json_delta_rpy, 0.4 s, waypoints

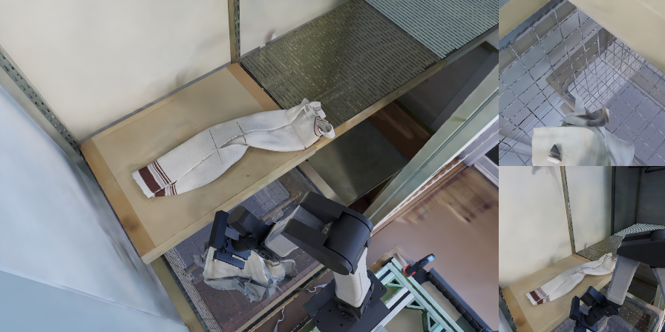R 309 145 -88, 47 47 -75, 68 -73 -4, 67. Camera 76 256 920, 37 -28 -89, -60 -80 0

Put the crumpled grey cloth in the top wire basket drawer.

{"arm": {"position": {"x": 12.1, "y": 9.3, "z": -8.4}, "rotation": {"roll": 0.9, "pitch": -1.6, "yaw": -1.1}, "grip": 0.16}}
